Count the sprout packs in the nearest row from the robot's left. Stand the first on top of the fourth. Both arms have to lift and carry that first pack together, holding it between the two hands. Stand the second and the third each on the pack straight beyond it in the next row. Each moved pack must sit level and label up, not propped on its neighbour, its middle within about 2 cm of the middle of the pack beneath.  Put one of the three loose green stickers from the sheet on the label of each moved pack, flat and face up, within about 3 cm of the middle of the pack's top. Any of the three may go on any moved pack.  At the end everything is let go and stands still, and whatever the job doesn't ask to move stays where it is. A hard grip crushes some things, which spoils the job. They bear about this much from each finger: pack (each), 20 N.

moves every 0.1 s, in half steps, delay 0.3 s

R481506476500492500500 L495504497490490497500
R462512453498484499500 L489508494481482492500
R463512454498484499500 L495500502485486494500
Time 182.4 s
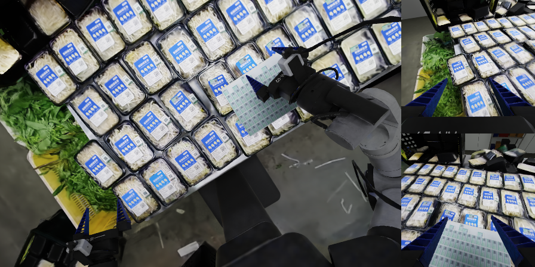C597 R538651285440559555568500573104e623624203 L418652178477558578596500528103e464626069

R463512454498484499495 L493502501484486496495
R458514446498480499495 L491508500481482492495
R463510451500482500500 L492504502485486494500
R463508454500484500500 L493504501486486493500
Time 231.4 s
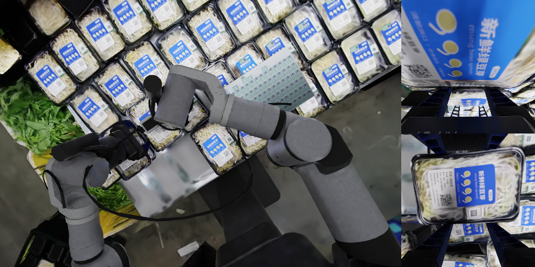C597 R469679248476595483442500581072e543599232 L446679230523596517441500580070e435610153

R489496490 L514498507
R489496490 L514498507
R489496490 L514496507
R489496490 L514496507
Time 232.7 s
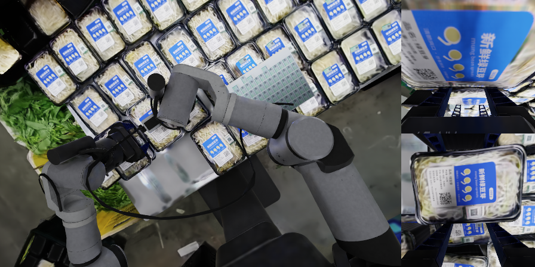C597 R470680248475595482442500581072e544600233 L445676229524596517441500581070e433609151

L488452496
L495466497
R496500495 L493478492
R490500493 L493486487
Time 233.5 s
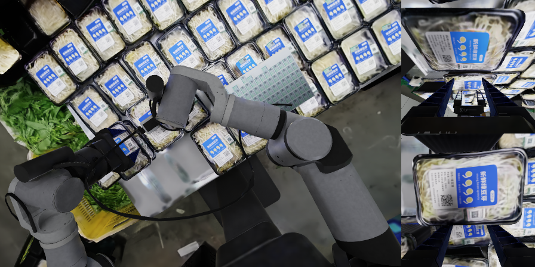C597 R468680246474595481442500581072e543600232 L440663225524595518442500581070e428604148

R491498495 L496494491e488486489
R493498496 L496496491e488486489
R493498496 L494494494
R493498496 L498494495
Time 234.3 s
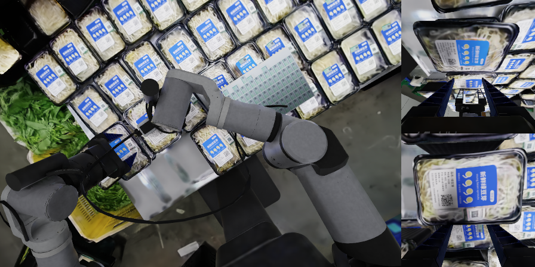C597 R467680245474595481442500581072e541600231 L438661223524595518442499581070e426602145

hold
hold
hold
hold
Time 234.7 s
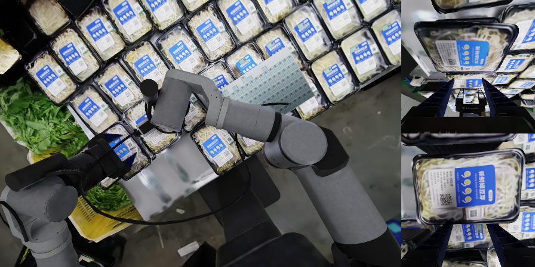C597 R466679245474595482442500581072e541599231 L438661223524595518441500581070e426602145

hold
hold
R521488516500508500500 L487496482
R544474532500518500500 L472492463
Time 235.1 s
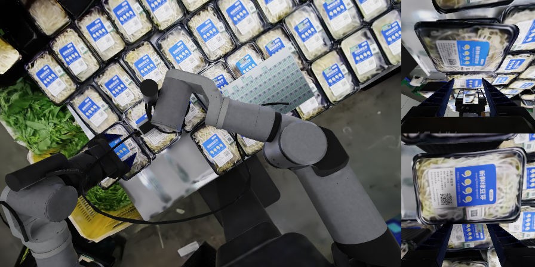C597 R466679245474595482442500581072e542599232 L438661222524595518441500581070e426602144

R544478528500516500500 L468492463
R541482524500518500494 L470494466
R549480531498528499494 L468492463
R544484528500524500500 L472496467499502502500
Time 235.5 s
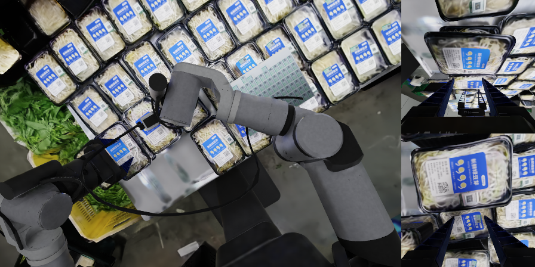C597 R472676250473595484449500586072e548598236 L435660218524596518441500581070e424601141

R542486522500522500500 L475496471
R551486527499528502500 L470494466e486480467
R541490524500522500500 L472494472e486480470
R543496518500524500495 L477496474
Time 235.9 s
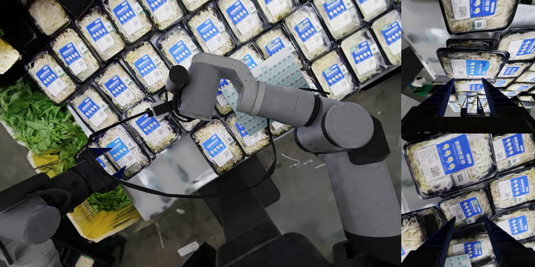C597 R480672256471595489465500594067e559596240 L430659212524596517441500581070e421600135

R556496523499532502495 L478496473
R544500519500522500500 L481498481
R541502513500522500500 L486498484
R554504517502532501500e558510497 L483496480
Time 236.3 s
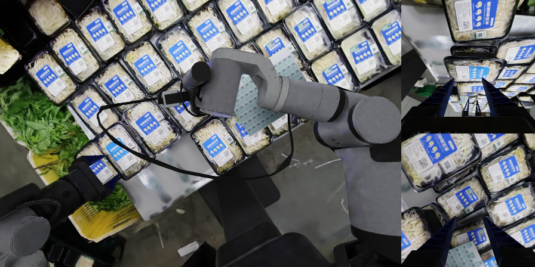C597 R490670261468595495485500599063e569595243 L425658206524596517442500581070e419597130

R544506514500520500500e543512496 L483498484
R540504505497520501494 L485498485
R556502518499534502494 L482496479500502500500e494482481
R544506514500522500500 L484496483e494482486
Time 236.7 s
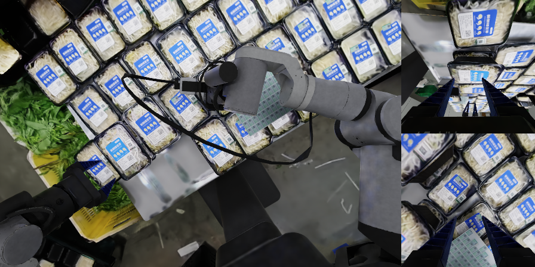C597 R501671266468595502506500600062e581595243 L422657202523596517442500581070e418596126

R540506510500520500500 L482498483
R553502519502532501500 L481494481
R543504514501522498500 L483498484
R540504510500520500495 L483498484501502503500
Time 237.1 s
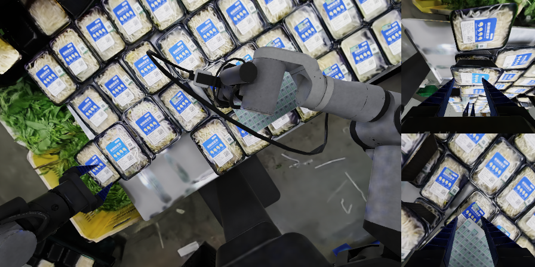C597 R509671269468594507523500597057e589595242 L420657199524596517442500581070e418594124

R556504518499532502495 L479496480
R546504515500522500500 L485496485
R539504512500522500500 L486498484
R553504519502532501500 L482496479
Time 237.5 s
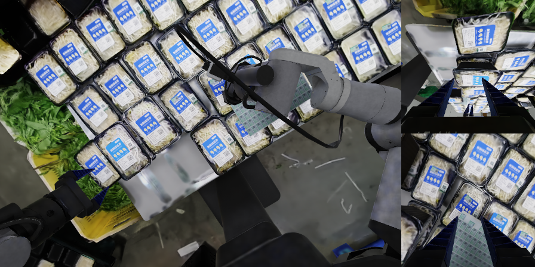C597 R521671274471594515546500589052e597593241 L416656195523596517443499582070e417592121

R544504514500522500500 L483496484
R542504511500522500495 L483498484
R555504520502532501495 L480496478
R544506514500522500500e524504488 L484498483e497482489
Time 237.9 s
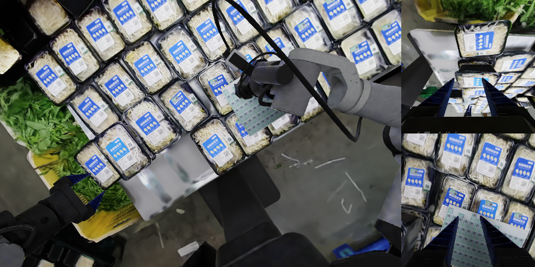C597 R530672277474594520560500580052e604592239 L413655192523596517443499582070e417591118

R539506512500520500500e522506489 L487498486e498482492
R548508516500526500500 L483496484
R538508513500516500500 L486496488
R527512512500508500500 L490498493
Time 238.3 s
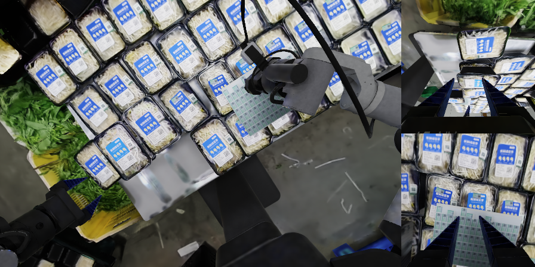C597 R538672280477594525575500567048e609591237 L411655189523596516443500582070e416589116

R531516514500508500500 L492498494
R535518516500508500500 L492498494
R520510509 L494500494
R514510507 L495500497
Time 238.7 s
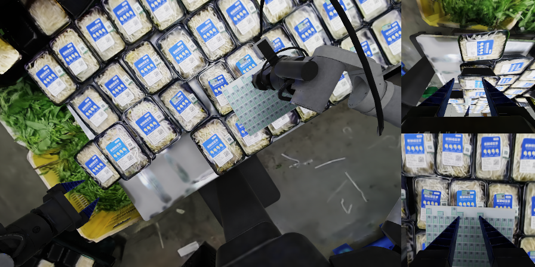C597 R545674283479594528580500560048e612590235 L409654188523596517443499582070e416588115

R511512508 L496500498
R514514507
R510512503
R508510502
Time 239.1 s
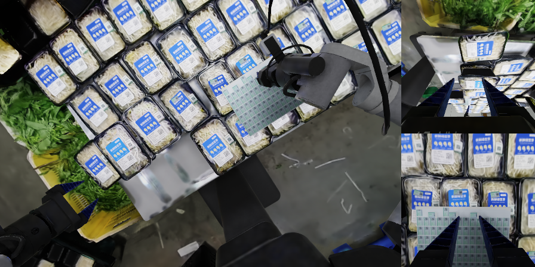C597 R549677286480594529582500558048e613590234 L409654187523596517443499582070e416588115

R508510502
R508510502
R509510500
R506508501
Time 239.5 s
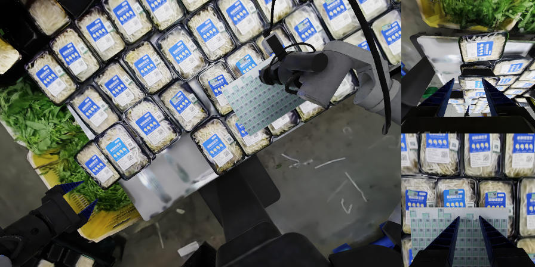C597 R551678287480594529582500558048e614591234 L409654187523596517443499582070e416588115

R504506500
R501504498 Le499490502
R500504496 Le499490502
R502504496
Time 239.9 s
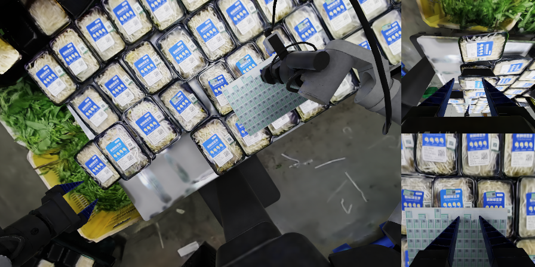C597 R552679288480594529582500558047e614591234 L409654187523596517443499582070e416588115

hold
hold
hold
hold
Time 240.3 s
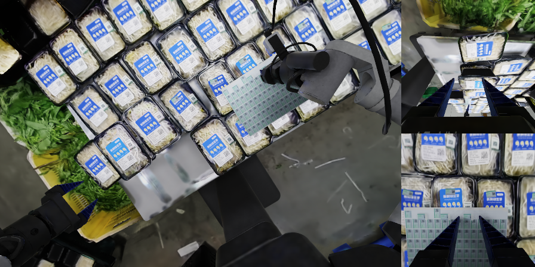C597 R552680287480594528582500558047e614591234 L408654187523596517443499582070e416587115

hold
hold
hold
R498502499500502500487
R499504497498504499487
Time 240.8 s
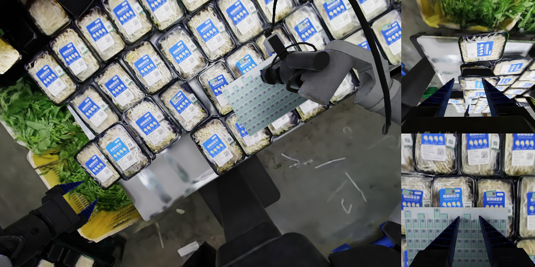C597 R552680287480594528582500558047e614591234 L409654187523596517443499582070e416587115

R499506497498504499493
R500506500
R499504502
R502506501
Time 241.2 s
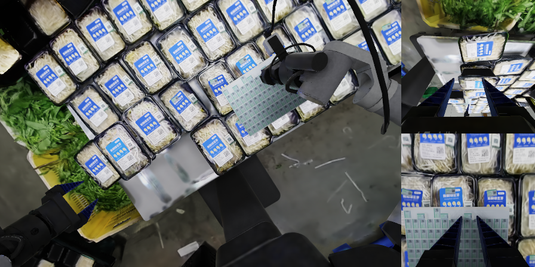C597 R552681286481594528583500556035e614592234 L409654187523596517443499582070e416587115

R502506501
R502506501
R499504502
R501506503
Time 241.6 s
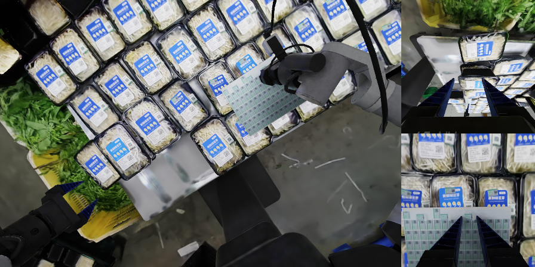C597 R552682286481594528583500556035e613592234 L409654187523596517443499582070e416587115

R501506503
R502506501
R502506501
R502506501
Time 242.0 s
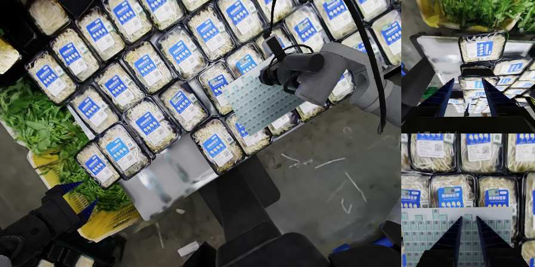C597 R552683286481594528583500556035e613593234 L409654187523596517443499582070e416587115

R500500500
hold
hold
hold
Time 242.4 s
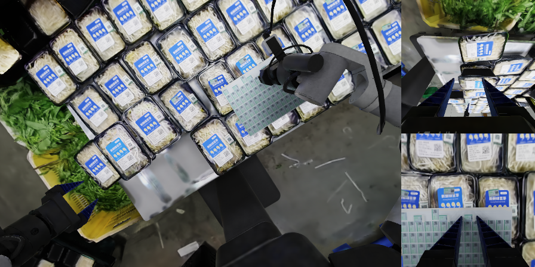C597 R552683287481594528583500556035e613593234 L409654187523596517443499582070e416587115

R500502500
hold
R500502500500500500482
R500502500500500500482
R502502501500500500490
R502502501500500500493
R502502501500500500493
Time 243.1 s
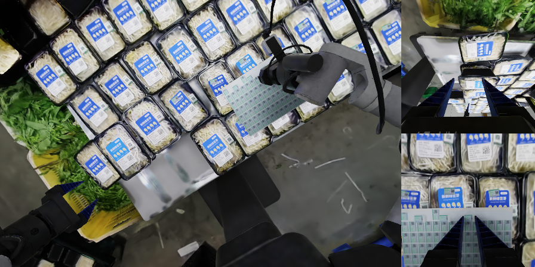C597 R552683287481594528583500556024e613593234 L409654187523596517443499582070e416587115

R503502499500500500493
R501486498
R501468498
R498472504
R494482508
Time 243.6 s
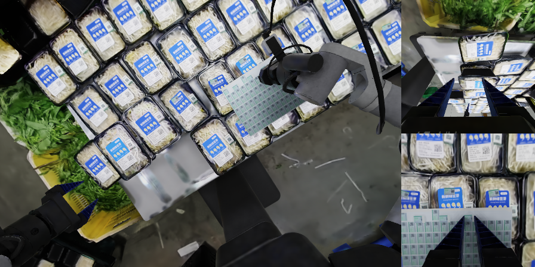C597 R552683287481594528583500556024e613593234 L409654187523596517443499582070e416587115

R496494503
R496494503
R496494503
R495494504
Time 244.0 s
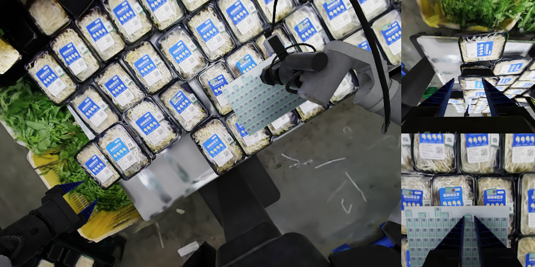C597 R552680286481594528583500556024e614591234 L409654187523596517443499582070e416587115

R496494503
R499496502
hold
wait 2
R479480471500494500490
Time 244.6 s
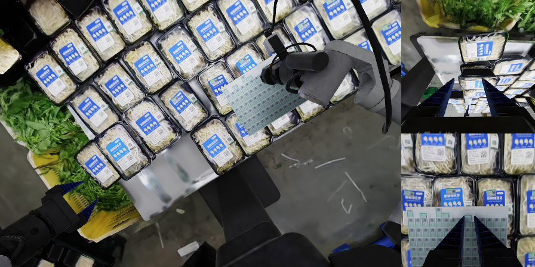C597 R552679287481594528583500556024e614591234 L409654187523596517443499582070e416587115

R460458443498488499490
R449448430498484499504
R451448431500486500500
R455458435500486500490
R460466443500486500490
R468474454500490500504
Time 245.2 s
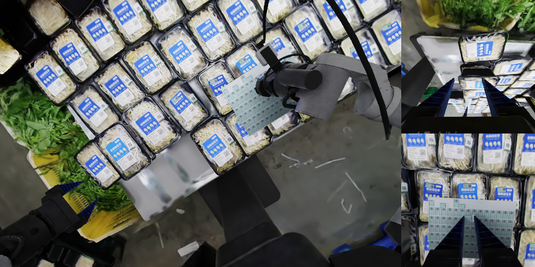C597 R544670273479595525578501562024e614588234 L409654187523596517443499582070e416587115

R464480452498488499500
R461482445499486497490
R465486450500488500490
R466492448500488500504
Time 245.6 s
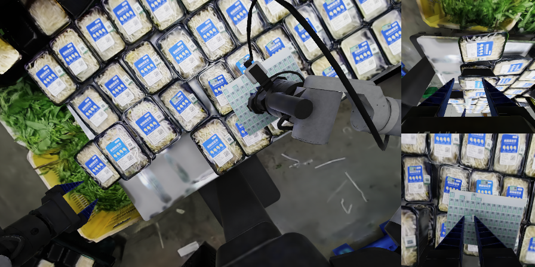C597 R537665264478595523574500568024e612587235 L409654187523596517443499582070e416587115

R465496443499488497500e468530510
R463498446498488499490e466532509
R462498448498488499490
R462498444501486498504
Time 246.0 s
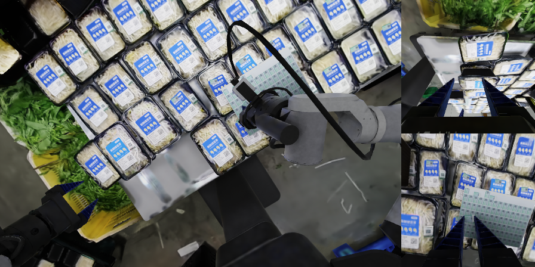C597 R529663252478595520567500574024e606590238 L409654187523596517443499582070e416587115

R463498446500486500500
R465500446498486499490
R462500444499486497490
R465500447499488497504
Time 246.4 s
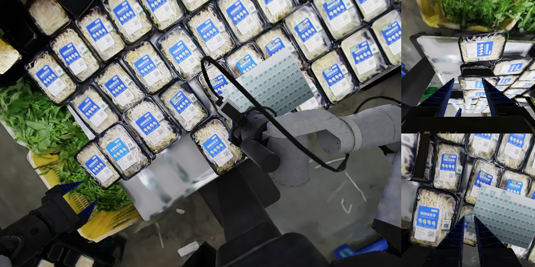C597 R522662241476596518560500580024e598595240 L409654187523596517443499582070e416587115

R469500452500490500500
R472502458500492500490
R475504462500492500490
R484502475500496500504e471486507
